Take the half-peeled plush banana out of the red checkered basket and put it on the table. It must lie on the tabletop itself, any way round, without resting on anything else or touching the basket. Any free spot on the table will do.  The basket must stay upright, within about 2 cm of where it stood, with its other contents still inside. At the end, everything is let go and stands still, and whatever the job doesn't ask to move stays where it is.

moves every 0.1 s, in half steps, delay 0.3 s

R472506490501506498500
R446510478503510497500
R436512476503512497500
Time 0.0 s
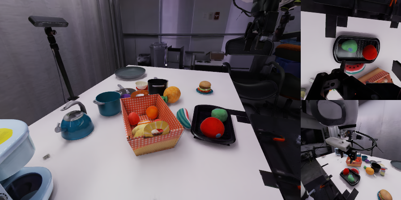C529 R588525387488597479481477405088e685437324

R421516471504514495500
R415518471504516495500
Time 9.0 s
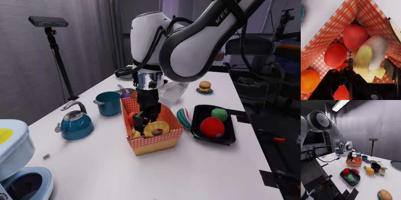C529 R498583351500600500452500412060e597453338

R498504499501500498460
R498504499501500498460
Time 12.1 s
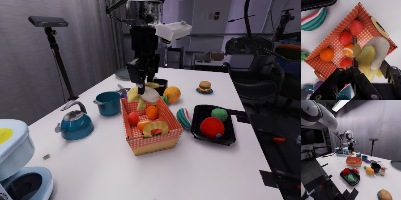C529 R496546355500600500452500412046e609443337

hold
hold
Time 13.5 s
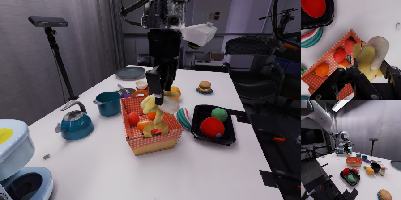C529 R510547341502600499454500411046e620437332

R546510446502504505490
R547514444502506505490
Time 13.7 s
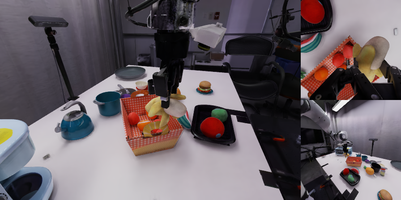C529 R514547337502600499454500411046e623436331

R554520439502506505490
R542514451500506504490
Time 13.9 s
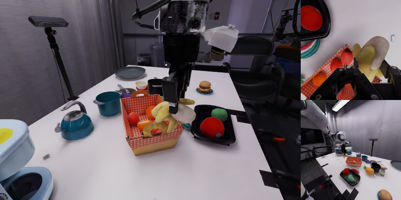C529 R518548332502600499454500411046e626434330

R539524452500504504490
R538536454500504504490
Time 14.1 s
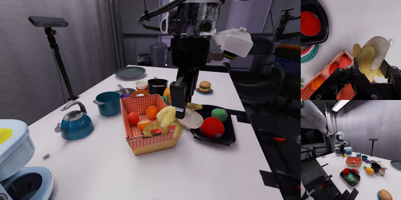C529 R521549328502600499454500411046e629434329

R541548448500506504490
R529538458501506503490
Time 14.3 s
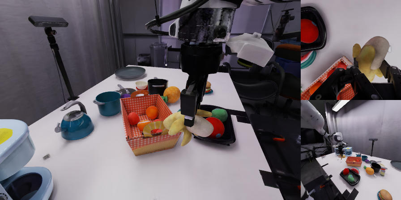C529 R526551324502600499454500411046e632433329

R523550464501504503490
R515560472502504505490
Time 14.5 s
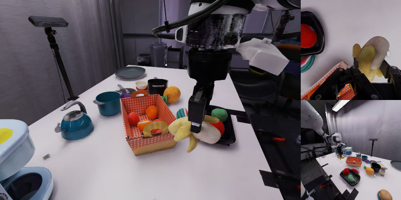C529 R529554321502600499454500411046e633432328

R509572475502504505490
R506584476
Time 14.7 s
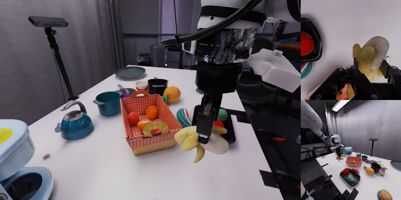C529 R532558318502600499453500412046e634432327

R501584478
R497576481
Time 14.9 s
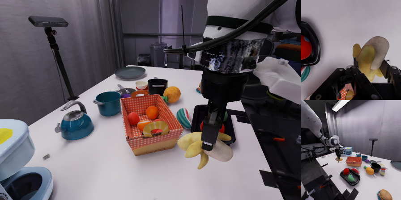C529 R534561316502600499453500412046e633432327

R490566487
R487554490
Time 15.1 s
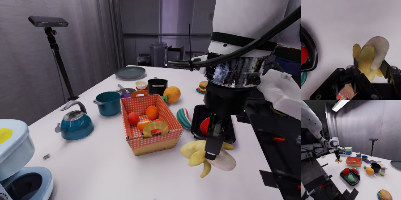C529 R536567314501600499453500412046e631433327

R484546491
R484538493
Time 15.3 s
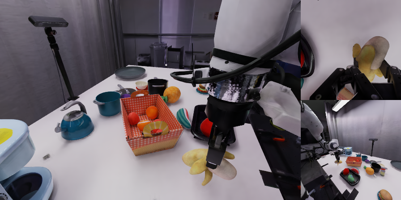C529 R538573313501600499453500412046e628434327

R484530493
R484526493
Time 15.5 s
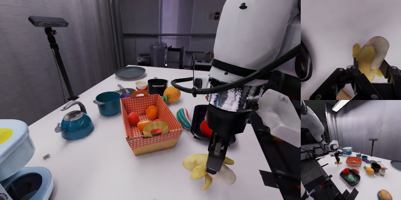C529 R538576313501600499453500412046e626435327

R484524493
R484526493
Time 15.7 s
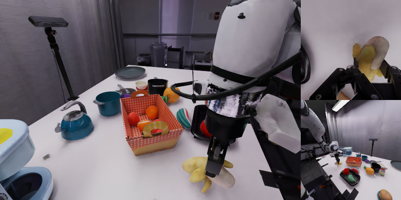C529 R538579313501600499453500412046e624435327

R484526493
R483524495
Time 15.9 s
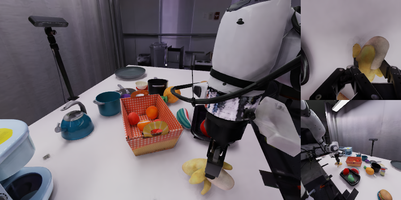C529 R538580313501600499453500412046e623436327

R483518495
R483514495
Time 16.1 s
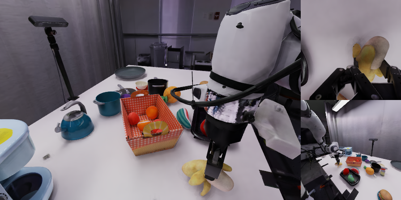C529 R538581313501600499453500412046e622436327

R483510495
R483508495
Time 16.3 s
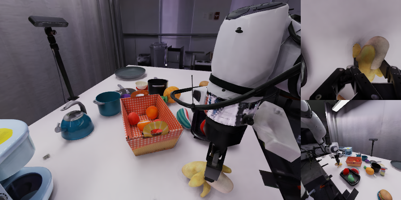C529 R538583313501600499453500412046e621437327

R483506495
R483506495
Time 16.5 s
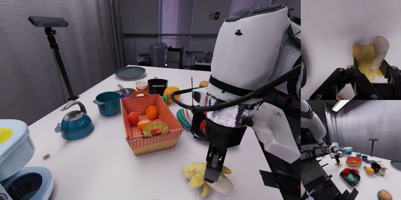C529 R538583312501600499453500412046e620437327

R485506495
R486506496
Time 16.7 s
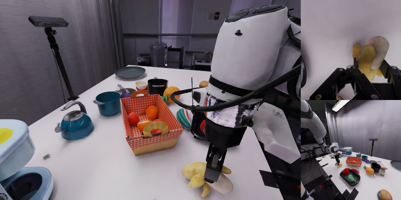C529 R538583312501600499452500412046e620437327

R488504497
R490502498
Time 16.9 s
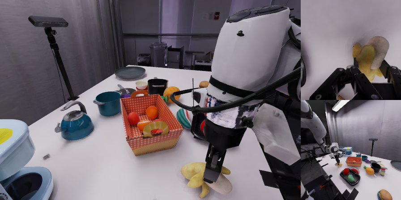C529 R537583312500600500452500412046e620437327

R495500498
hold
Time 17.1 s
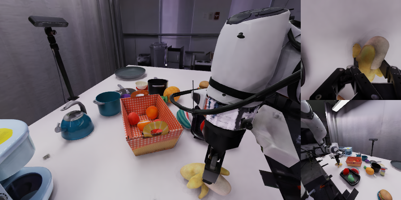C529 R537584312500600500452500412046e619437327

hold
hold
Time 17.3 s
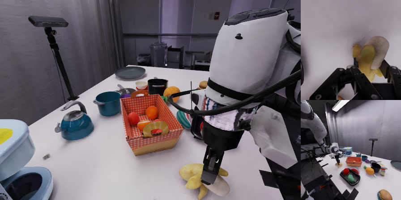C529 R536584312500600500452500412046e618438327

hold
hold
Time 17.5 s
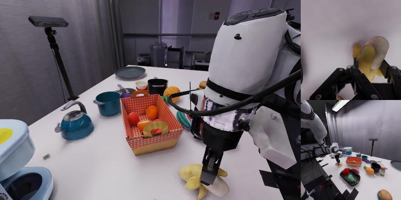C529 R536584312500600500452500412046e618438327

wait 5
R501498503500500500540
R501498503500500500540
R503496503500500500540
